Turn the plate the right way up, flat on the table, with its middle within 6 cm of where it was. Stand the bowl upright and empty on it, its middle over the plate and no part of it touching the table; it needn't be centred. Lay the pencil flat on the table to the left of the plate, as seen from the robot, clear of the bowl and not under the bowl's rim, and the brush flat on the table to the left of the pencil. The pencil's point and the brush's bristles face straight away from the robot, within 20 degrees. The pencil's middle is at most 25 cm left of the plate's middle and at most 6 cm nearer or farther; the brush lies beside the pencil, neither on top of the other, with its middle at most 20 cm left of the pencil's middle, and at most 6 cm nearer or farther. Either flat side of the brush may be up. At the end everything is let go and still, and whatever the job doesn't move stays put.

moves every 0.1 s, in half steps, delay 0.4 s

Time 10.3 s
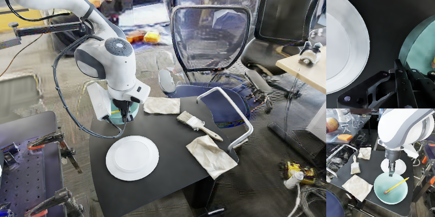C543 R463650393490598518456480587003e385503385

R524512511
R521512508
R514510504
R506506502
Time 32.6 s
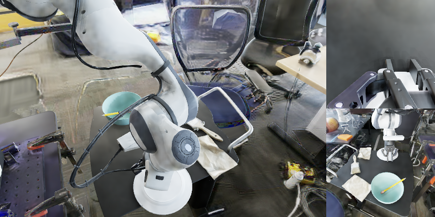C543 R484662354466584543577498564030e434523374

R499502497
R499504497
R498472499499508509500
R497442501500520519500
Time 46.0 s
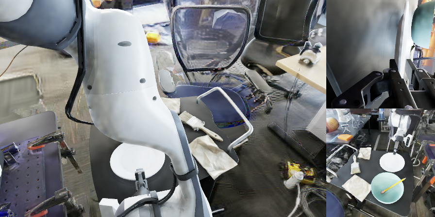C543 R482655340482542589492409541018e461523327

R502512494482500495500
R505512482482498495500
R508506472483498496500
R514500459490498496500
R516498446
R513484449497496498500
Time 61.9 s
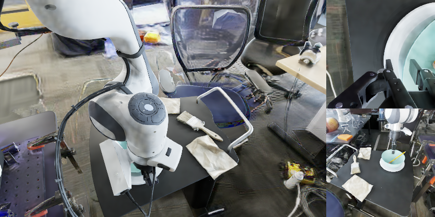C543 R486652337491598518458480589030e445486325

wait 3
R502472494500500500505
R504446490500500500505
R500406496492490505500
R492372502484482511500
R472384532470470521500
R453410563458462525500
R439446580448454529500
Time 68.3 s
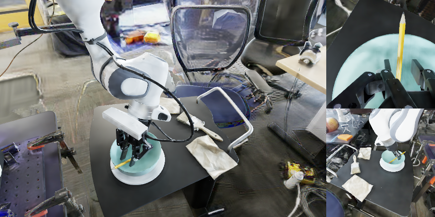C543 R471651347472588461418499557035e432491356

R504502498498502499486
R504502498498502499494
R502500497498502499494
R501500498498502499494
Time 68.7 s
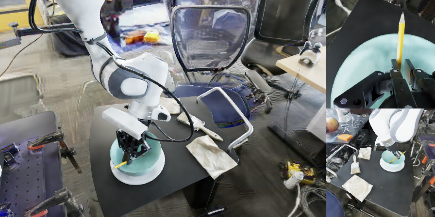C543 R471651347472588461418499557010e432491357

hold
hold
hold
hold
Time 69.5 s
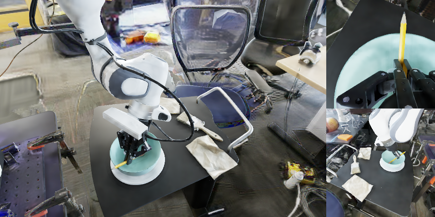C543 R471651347472587460418500558006e432491357

R484396532553460480494
R473404535566448475494
R462424537566432478494
R456440543563420483494
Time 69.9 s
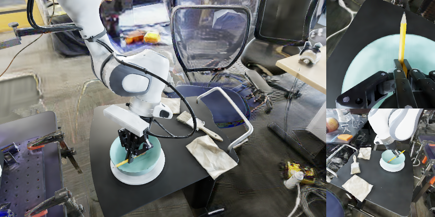C543 R473648347475588461417501556006e430488355

R458460554549402491494
R466474561535386497494
R472486565523376498494
R477494573514370497494
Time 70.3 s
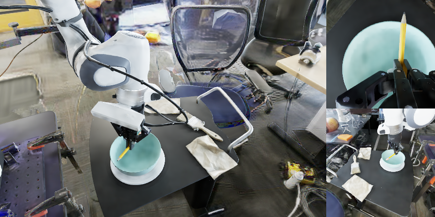C543 R473638354492598482405498532006e424476345

R479500574511368498494
R480508575508366498494
R487514577507366500494
R491518577507366500494
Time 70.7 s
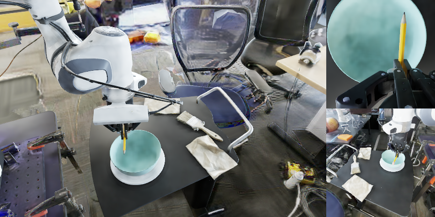C543 R468636363498600496403497478006e424472337

R493520578506368502494
R490520579506368502494
R491532577503370502494
R491542573503372502494
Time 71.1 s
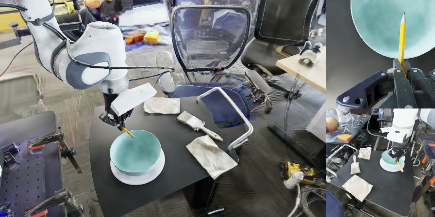C543 R464638374499600497437497422006e426474339

R494572558503394502494
R496600543502416504494
R501604529503444502494
R505600522504464500494
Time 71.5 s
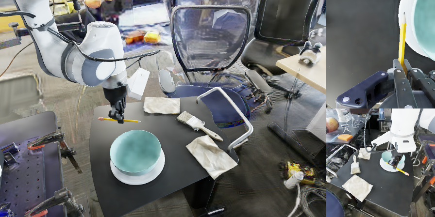C543 R461641385500600498498498400006e430478342

R507576519507478500494
R507552519507486500494
R510524518507490500494
R510504518507490497494
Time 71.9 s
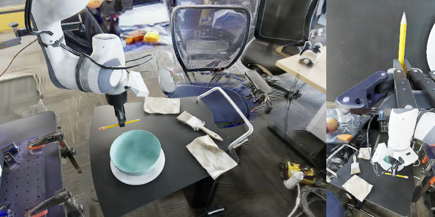C543 R460654389499600497536497407006e436488348

R509498515507492497494
R506498513506492499494
R503498514507494500494
R501498513507494500494
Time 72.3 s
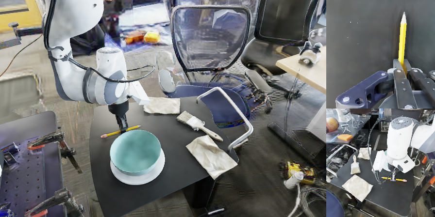C543 R460662390499600497540497408006e439496353

R501498513507494500494
R501498513507494500494
R502498508504494500494
R501498506
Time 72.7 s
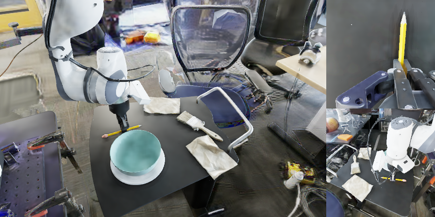C543 R460662390500600496541497409006e439496353

hold
hold
hold
hold
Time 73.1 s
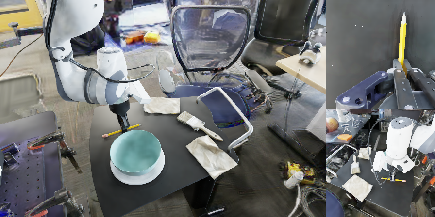C543 R461662391500600498543499410006e439496353

hold
R500496500502502501524
R500496500502502501524
R497494501502500501523
R497490501500500500514
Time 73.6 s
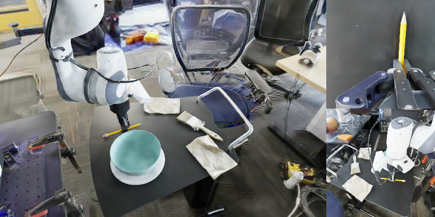C543 R461662391500600499544499410006e439496353

R494464501500500500506
R494438501
R520400498500510500512
R545368489497520501512
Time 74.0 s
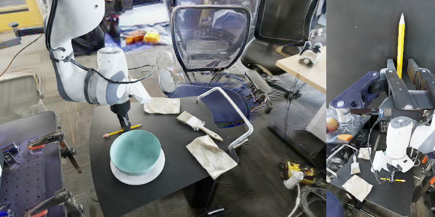C543 R461662391500600499543499410027e440496353

R591384480494540501509
R624414473493554500500
R645450474493564500500
R652478485493568503500
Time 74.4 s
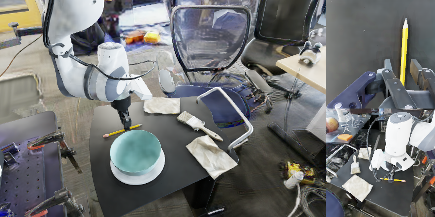C543 R463657394500600502541502409037e440493349

R653494498495572504500
R654502508497576505500
R656510512498578506500
R661516512497578505500
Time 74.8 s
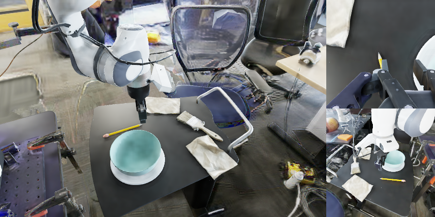C543 R483644391502600501517501401042e440487339

R666518511497578505500
R668518512497576505500
R657516515498572503500
R646514517498566503500
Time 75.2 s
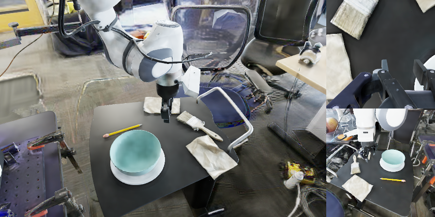C543 R508641389501600501481501402042e446492337

R604520519498550503500
R569526522495536504500
R534524524495522504500
R513516525495514504500
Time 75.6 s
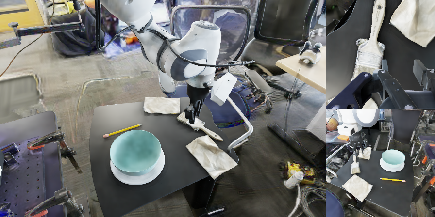C543 R532642388501600501448502415042e452504338

R502508523496510502500
R495500518496508502500
R493494515496506502500
R492494512495506504500
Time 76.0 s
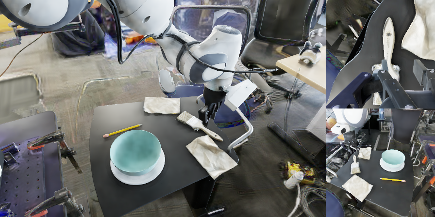C543 R544645388501600501435502424042e456514339

R492494512496504502500
R495496508
R498500503
R498502496
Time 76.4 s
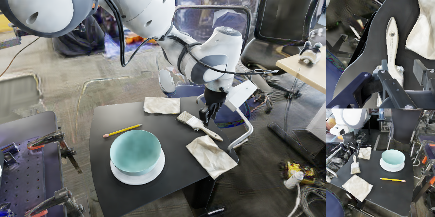C543 R544646390501600501433501425042e456516340

R500502493
R500502496
hold
hold
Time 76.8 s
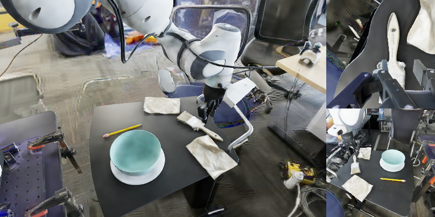C543 R544645391500600500432500426042e455517342

hold
hold
R507526500502496501500
R514552500502494501500
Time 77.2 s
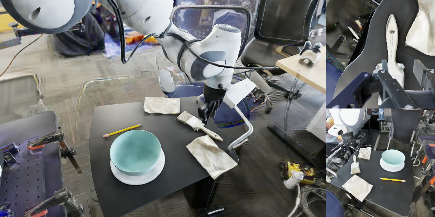C543 R544645391500600499432499426042e456517342

R514578500502492501500
R516596501502492501500
R515590502501492498500
R516574505502494497500
R519544507502494497500
R521520508503494495500
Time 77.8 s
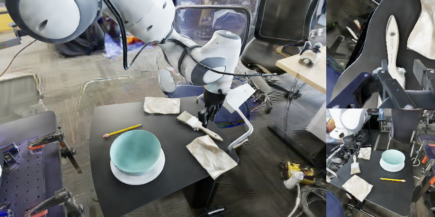C543 R544651390499600499433499426042e456522342

R520504510502494494500
R515498510500494496500
R512498508500494496500
R507500507500494496500
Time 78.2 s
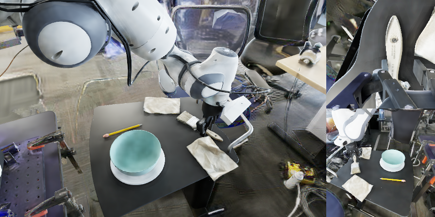C543 R544662389497600499433498426042e458531343

R506502506501494498500
R505502503
R503502502
hold
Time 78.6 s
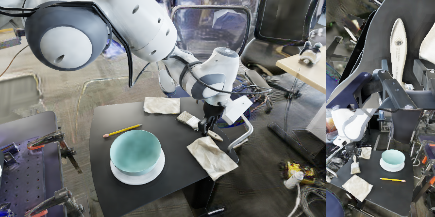C543 R545662390498600500433499426042e458532343

hold
hold
hold
hold
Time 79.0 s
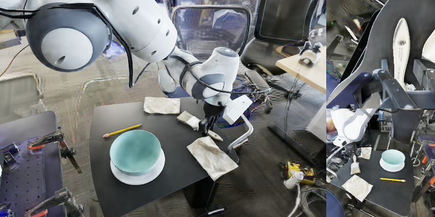C543 R546662390499600500435499424042e458533343

R500500500500500500460
R500500500500500500460
R500500500500500500461
R500500500500500500470
R500500500500500500479
R500500500500500500480
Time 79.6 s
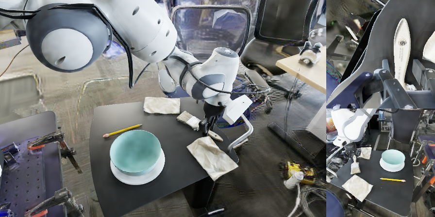C543 R546662391499600500435500424035e458533343

R500500500500500500480
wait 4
R498472499
R498442499
R476410501500514500490
R448382503499526502490
R387394506499554502490
R334416510498576503490
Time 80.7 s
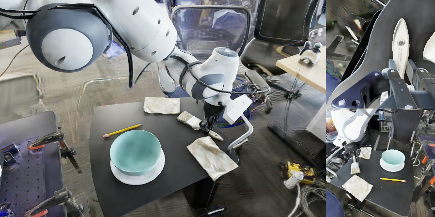C543 R546662391500600500435500424020e458532343

R295440509497590505490
R278452498495596504490
R280454488495602504490
R286450482496604502490
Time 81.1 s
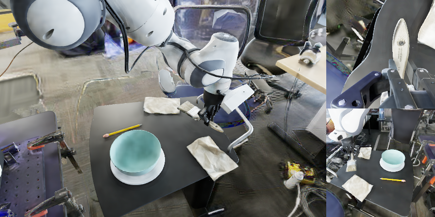C543 R543651395502600502425502434020e455521344

R293452479496606502490
R297456480496606500490
R300468482496606500490
R303480486496604500490
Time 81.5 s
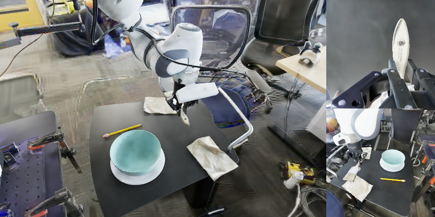C543 R515648402500600502404501472020e445503351

R308488489498604499490
R315492489498606499490
R321496490497606498490
R327498489497604498490
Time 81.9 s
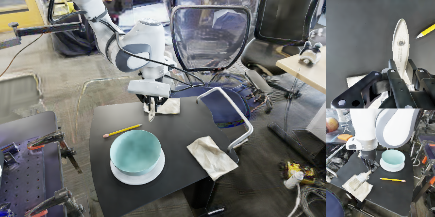C543 R486646406499600501402499521020e431492358

R363520488497590498490
R396544484499576497490
R450556478499554497490
R486566474498538499490
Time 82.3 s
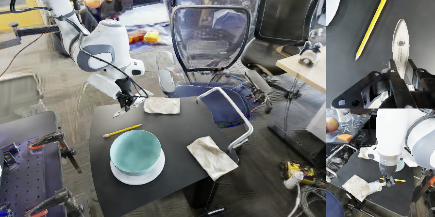C543 R457649409499600501424499565020e417488366

R509558475498526499490
R515548484498518499490
R514528493500514500490
R510514495500512500490
